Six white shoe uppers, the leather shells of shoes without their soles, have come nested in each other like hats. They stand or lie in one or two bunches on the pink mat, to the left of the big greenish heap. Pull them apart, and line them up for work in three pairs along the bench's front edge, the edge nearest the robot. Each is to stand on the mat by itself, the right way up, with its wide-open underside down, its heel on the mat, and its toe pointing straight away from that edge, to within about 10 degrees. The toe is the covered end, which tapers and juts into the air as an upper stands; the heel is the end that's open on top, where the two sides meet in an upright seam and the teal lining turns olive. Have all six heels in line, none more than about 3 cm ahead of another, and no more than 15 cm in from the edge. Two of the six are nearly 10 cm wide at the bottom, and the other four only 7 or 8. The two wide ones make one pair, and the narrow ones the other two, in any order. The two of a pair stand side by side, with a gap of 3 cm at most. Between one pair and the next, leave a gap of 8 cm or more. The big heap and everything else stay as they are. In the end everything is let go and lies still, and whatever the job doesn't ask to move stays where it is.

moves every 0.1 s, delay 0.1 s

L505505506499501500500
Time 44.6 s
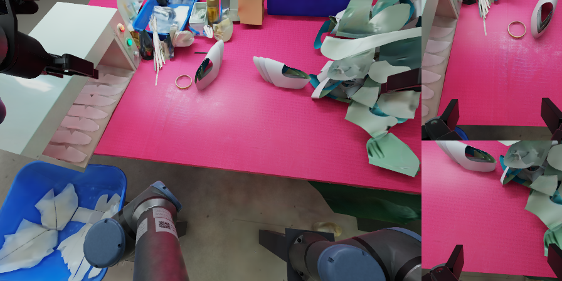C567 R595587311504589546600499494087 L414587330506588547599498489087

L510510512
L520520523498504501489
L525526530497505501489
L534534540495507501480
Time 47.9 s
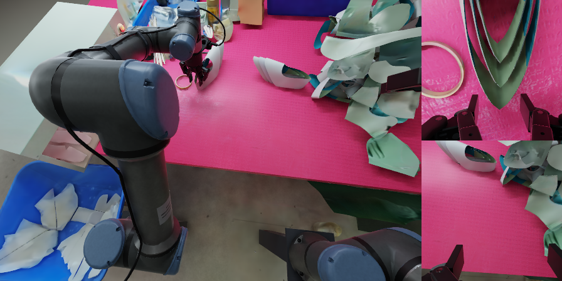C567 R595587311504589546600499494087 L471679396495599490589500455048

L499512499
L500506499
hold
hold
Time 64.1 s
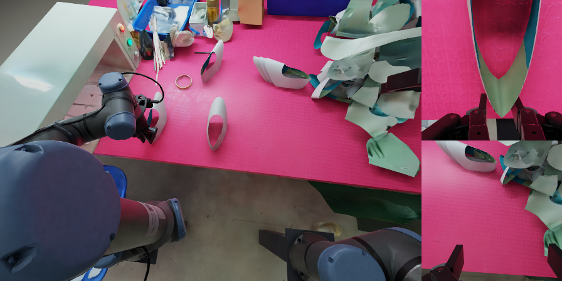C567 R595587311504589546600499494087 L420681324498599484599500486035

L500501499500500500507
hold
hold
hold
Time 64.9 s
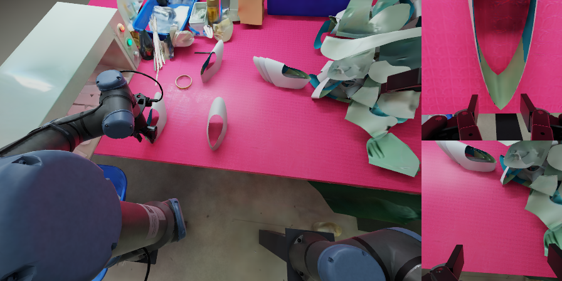C567 R595587311504589546600499494087 L421675324498599483599499486048

L510440516502502500500
L519440528504503499500
L532454547506505499500
L537470556507506498500
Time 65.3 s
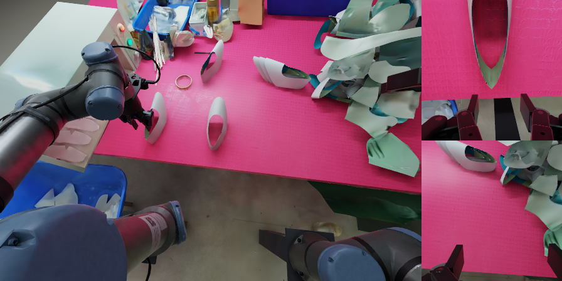C567 R595587311504589546600499494087 L426654333498599487599499483048

L543484563508507498500
L543486564508507498500
L544488564508507498500
L543489565508507498500
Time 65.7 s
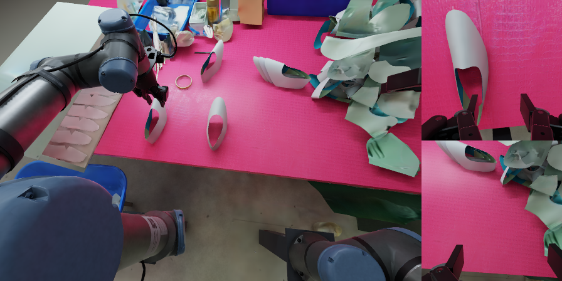C567 R595587311504589546600499494087 L440649353500600496597499475048

L543491564508507498500
L544493564508507498500
L544496564508507497500
L544497565508507497500
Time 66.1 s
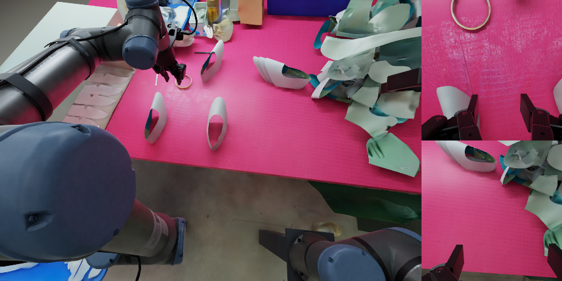C567 R595587311504589546600499494087 L458646380503600507594500465048

L544499564507507497500
L544499564507507497500
L539501556506506497500
L534500550506505497500
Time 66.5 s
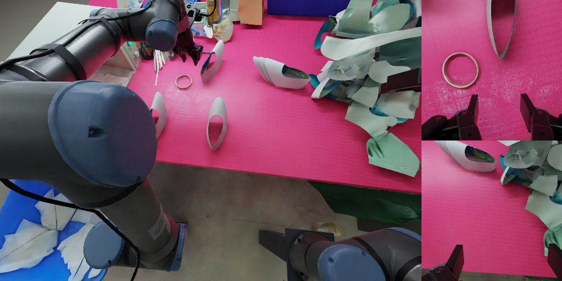C567 R595587311504589546600499494087 L471646400507599515591500458048

L523501534504504498500
L516500524503503499500
L507500510
L504500505
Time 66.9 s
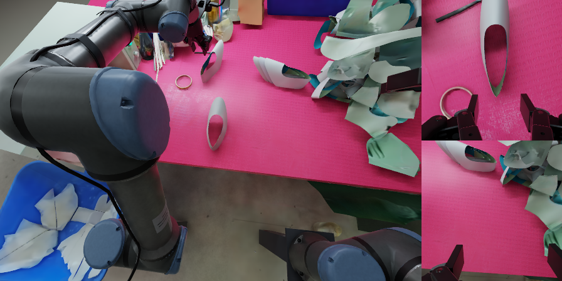C567 R595587311504589546600499494087 L479646412510598519589500454048

hold
hold
L499510499496500502500
L498519497492499504500
L496539493484499508500
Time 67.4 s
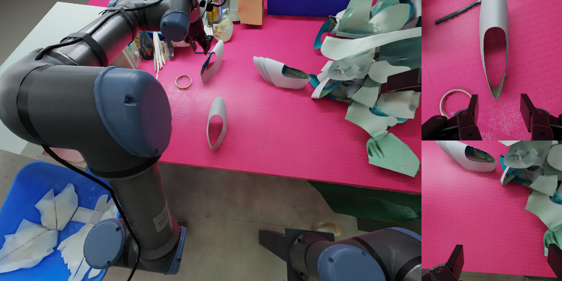C567 R595587311504589546600499494087 L480647413509598517589500454048

L495552491479499511500
L494562489477500512500
L494561489478500511500
L495550491487500507500
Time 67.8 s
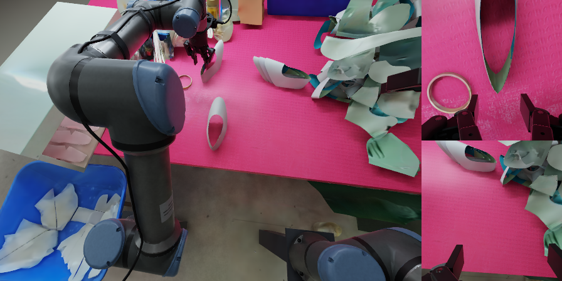C567 R595587311504589546600499494087 L478666409496600492589500455048

L497540494495500503500
L498527495
L498522496
L499512498
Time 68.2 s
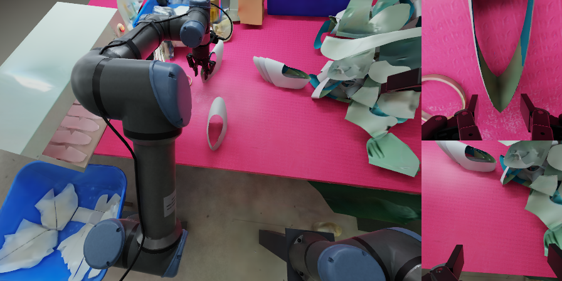C567 R595587311504589546600499494087 L477680407492598484589500454048

L499506499
hold
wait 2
L499501500500500500495
L499501500500500500495
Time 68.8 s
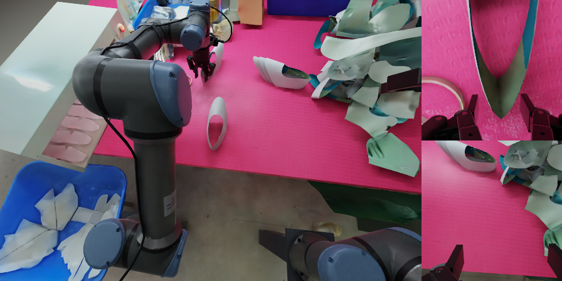C567 R595587311504589546600499494087 L477682406492598484589500455048

L499501500500500500460
L499500500499500500460
L499500500500500500460
L500500500500500500474
